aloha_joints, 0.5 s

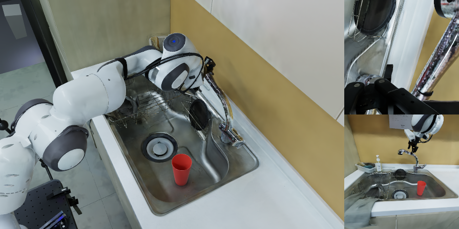R joints 9 32 5 -74 0 140 86, 831 196 258, 53 16 -83, 80 24 55, 79. Camera 273 -499 1059, 33 57 -75, 87 -49 1
[0.155, 0.561, 0.088, -1.299, -0.007, 2.450, 1.500, 0.91]

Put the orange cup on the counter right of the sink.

[0.074, 0.422, 0.147, -1.504, 0.033, 2.320, 1.231, 0.80]
